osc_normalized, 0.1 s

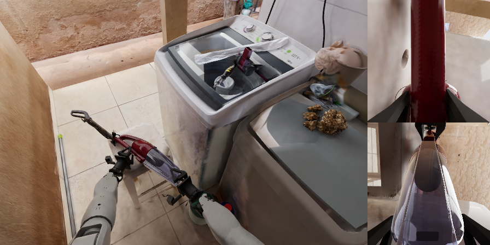R 467 234 -304, 49 84 -22, 6 21 98, 74. L 546 535 -372, 99 6 -16, 15 16 98, 40. Base. Head 20 50. Camera 136 76 531, 60 21 -77, 33 -94 0

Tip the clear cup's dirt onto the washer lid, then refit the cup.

[0.020, -0.010, -0.019, -0.003, 0.002, -0.005, 0.26, -0.004, -0.001, -0.002, 0.000, 0.000, 0.000, 1.00, 0.000, 0.000, 0.000, 0.000, 0.000]
